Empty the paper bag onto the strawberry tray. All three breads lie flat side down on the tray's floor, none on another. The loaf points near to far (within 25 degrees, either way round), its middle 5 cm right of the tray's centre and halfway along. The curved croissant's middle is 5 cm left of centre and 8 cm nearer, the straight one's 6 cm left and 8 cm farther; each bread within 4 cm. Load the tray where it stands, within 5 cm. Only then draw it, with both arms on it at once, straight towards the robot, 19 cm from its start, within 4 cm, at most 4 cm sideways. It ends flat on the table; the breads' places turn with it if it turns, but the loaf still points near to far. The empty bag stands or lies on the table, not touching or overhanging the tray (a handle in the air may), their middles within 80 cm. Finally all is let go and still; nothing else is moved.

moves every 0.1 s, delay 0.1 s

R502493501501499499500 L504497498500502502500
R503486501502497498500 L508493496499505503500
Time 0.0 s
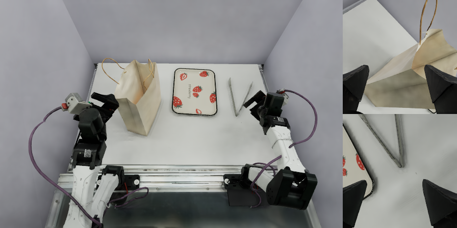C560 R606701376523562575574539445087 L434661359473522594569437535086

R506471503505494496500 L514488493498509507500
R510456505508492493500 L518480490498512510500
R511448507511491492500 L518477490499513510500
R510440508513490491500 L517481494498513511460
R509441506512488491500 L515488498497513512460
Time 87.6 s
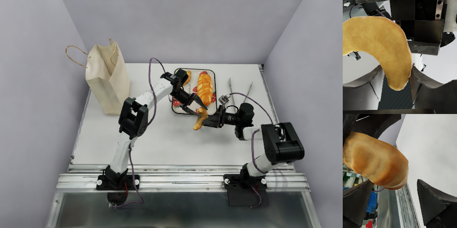C560 R540705359403507521515591538070 L541690361579541454561457567036

R499498501501500500494
R500500500500500500488
R500500500500500500488
R500500500500500500488
R500500500500500500488
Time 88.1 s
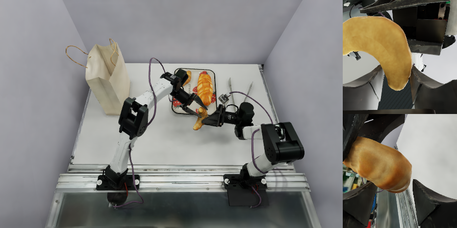C560 R539704360402506521514591539054 L541690361579541454561457567036

R500500500500500500488
R500500500500500500488
R501500500500500500488
R501500500500500500488
R501500500500500500494
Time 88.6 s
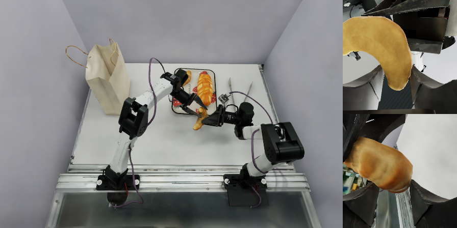C560 R539704360402506521514591539047 L541690361579541454561457567036

R501500500500500500494
R501500500500500500494
R501500500500500500504
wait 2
L500499500501500499520
L500499500500500500520
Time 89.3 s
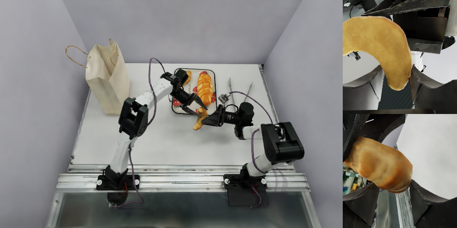C560 R539704360402506521514591539046 L541690361579541454561457567037

L500499500501500500516
hold
R500500499500500500504
hold
hold
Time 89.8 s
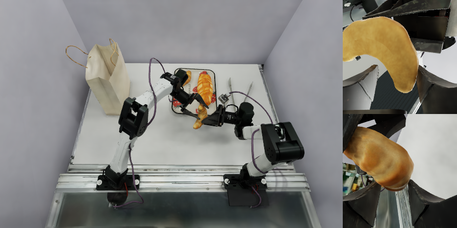C560 R539704360402506521514591539042 L541690361579541454561457567055

L499498501
L498497502
L491493506
R500500499500500500504 L484490509
R499501502498501498500 L473484516502500498500
R498503505496503497500 L464485520502500497500
R499502505496503497500 L471494515
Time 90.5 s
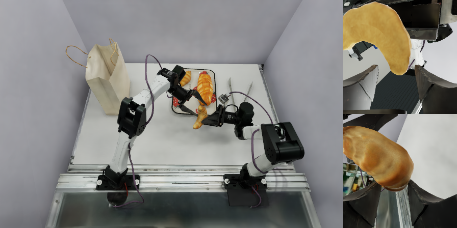C560 R539704359402507521514592538041 L537684364580541457559451564055

R497503513494506494500 L471500511500502496500
R495506518490509491500 L472503508501503493500
R493509525486512488500 L477503506501503492500
R493513526483513486500 L481500507501502491500
R494518527480514485500 L489502506499501493500
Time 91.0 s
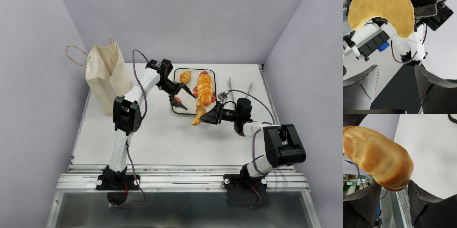C560 R537705366406518529525594524041 L524680370583540461556441559055

R495520526479515484500 L497503503497501495500
R496522525478515484500 L501504501496501497500
R496524525477516483500 L502504502495501498500
R496526525475516483500 L502505503495501499500
R496526524475516483500 L502504504496500499500
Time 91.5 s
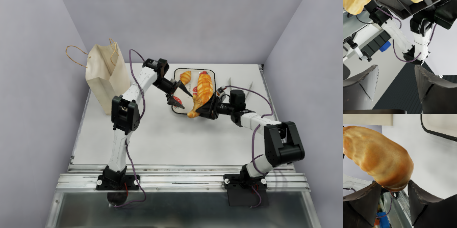C560 R535708376415538537541591502041 L523679370584538461554438557055

R496525524475516484500 L500507510501500501500
R497525523475517484500 L497508515505499502500
R498524522475517484500 L494512522513499504500
R498523521475517484500 L489519528518498506500
R498522521475517484500 L487528533521497510500
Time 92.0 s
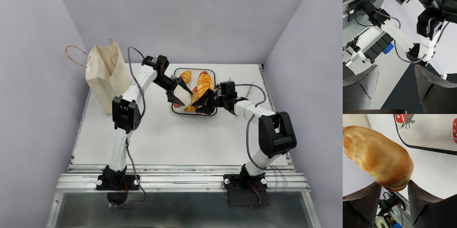C560 R533714387432562538554578469041 L522677374585540465553432550055

R498523520475517483500 L486534538523497512500
R498524518475516483500 L488540542524497515500
R499524516474516483500 L488543545525497517500
R500524515474516483500 L487546547525496518500
R501523513474517483500 L486546548525495519500
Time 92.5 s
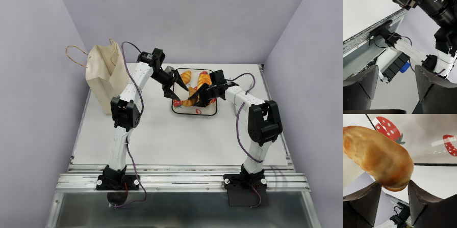C560 R530718398447579532558560445041 L518683383580556479560427534055

R501523512474517482500 L485545549525495518494
R502522508475516483500 L486543548524495517494
R503520501479512486500 L489537540519496514488
R505522496480511487500 L491534534515496512488
R506523494481510488500 L492530528511497510488
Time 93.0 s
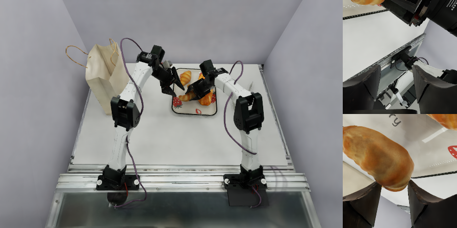C560 R528722407463591520555539426041 L514692394571571497570431518045

R504520495484508489500 L494525523509497508491
R503521492488506491500 L495519519507497506494
R504521488490504493500 L496517516505498504500
R503519488492503494500 L497513513504498503500
R502519491494502495500 L498511512504498503500
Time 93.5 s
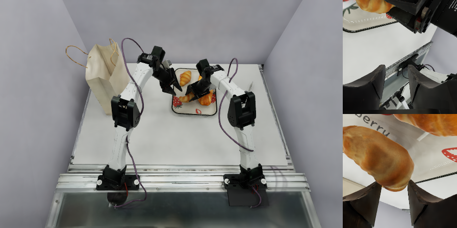C560 R529727409471595512551526418041 L513696398567574502573434515033

R502520492494502496500 L497511512503498503500
R502520492494502496500 L497509510502498503500
R502521492495501496500 L498507507
R502520492495501496500 L499506505
R502518492496501497500 L500505504
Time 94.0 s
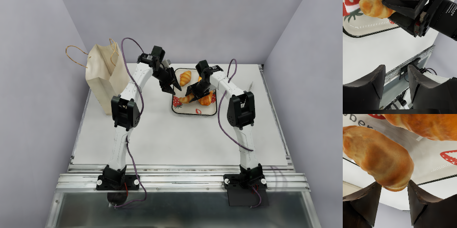C560 R529729408472595511550524417041 L512698400565576505575435514033

R502518492496501497500 L501503502
R501517492496501497500
R501513493496501497500 L501497500
R501512494496501497500 L500496499
R501512493496501497500 L500497499
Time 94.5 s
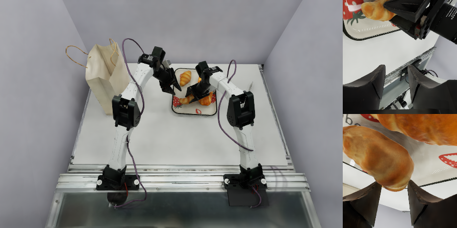C560 R529731408473596510550523417041 L512700401564576505575436514033

R501511494497500497500 L500498498
R502507495497500498500 L500498498
R502502497 L500498498
R502500498 L500498498
R502499499 L500498498
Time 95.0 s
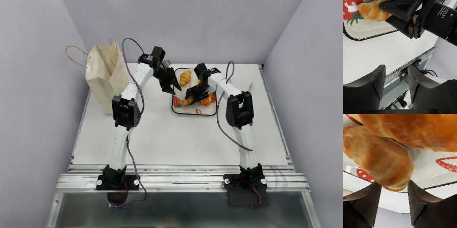C560 R529734407475596508551520416041 L512700401564576505575436514033

R501498500 L500498498
R500497501 L500498498
R500497501 L500498498
R500497502 L500499498
R500497502 L500499499
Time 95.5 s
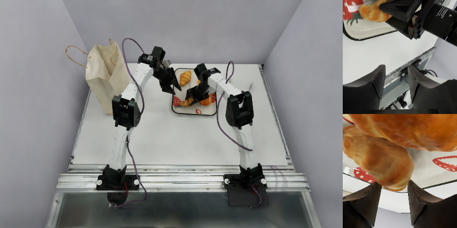C560 R529734406475597506551518416041 L512700401564576505575436514033

R500498502 L500499499
R500498502
R500498502 L500499498
R500498502 L500499498
R500498502
R500498502
R499498502
R499498502 L500498499
R499498502 L500497500
R499498502 L500496500
R499498501 L501496500
R499498501 L500496500
L501496500
L501496500
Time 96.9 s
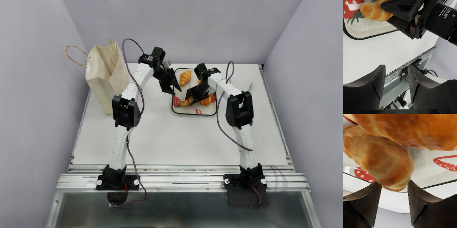C560 R529734406475597507551519416041 L512700401564577505576436515033

L501496501
L501496501
L501497501
hold
hold
hold
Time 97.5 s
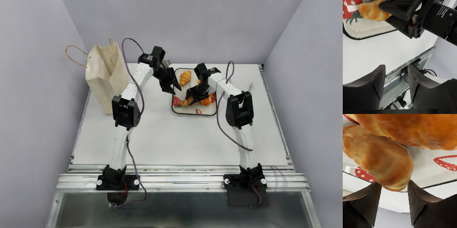C560 R529734406475597507551519416041 L512699401564576505575436514033

R500500500501500500518 L499503504502500501500
R500500501501500500518 L498505507504500503500
R500499501500500500515 L494512517509499507500
L491518527513499511500
R501491499 L488529538518498515500
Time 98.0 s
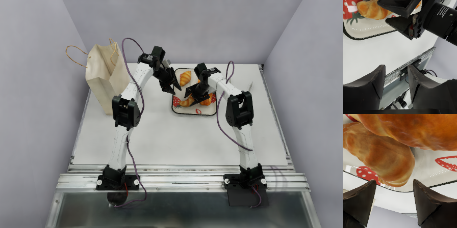C560 R529733407475596508551520416058 L512699402563577507576436513033

R502485498 L487537545521498517500
R502486497 L489543538516499516500
R505478495 L489552538515499517500
R507472492498500499500 L488557539515498518500
R508472491 L489558537514498517500
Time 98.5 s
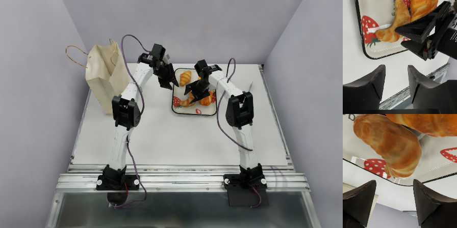C560 R528728408474596510550522417058 L508703412554581524583444503033

R515471489500496497500 L489559537514498517500
R522467488503493497500 L491556539516499516500
R522467490504493497500 L493550535515499514500
R532466491510489496500 L495548529512500513500
R540473488514484494500 L496545525510500512500
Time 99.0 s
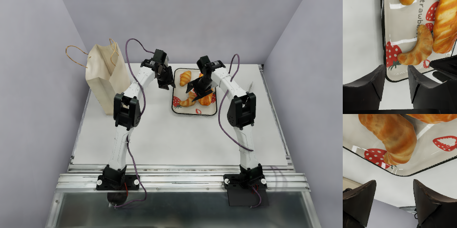C560 R531720407475596510554523419058 L504716421542583536590456498033

R547484485516480493500 L498538520508500510500
R549490489519478493500 L499535514505500508500
R548495496522476493494 L499532510503500507500
R546499499524475493494 L499530507502500506500
R545503499524475493488 L499530506501500506500
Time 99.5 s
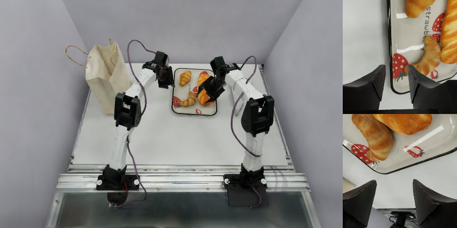C560 R547715400477595520571530436055 L504719425538582542591460495033

R544504500525475493488 L499530504500500506500
R544507500525474493488 L500524504500500505500
R541507502525475493488 L500517502500500504500
R529505504520480495492 L499508501
R522505505518482496495
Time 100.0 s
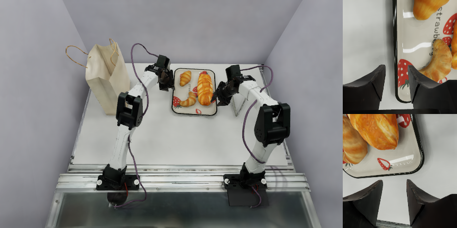C560 R564719396478591534586535463035 L504727426535584542593464495033

R516505505516484497500 L499496502
R515507502514485498500 L500496501
R515506501512488498500 L500497500
R512503503511490499500 L500497500
R508500502509492500500 L500497500
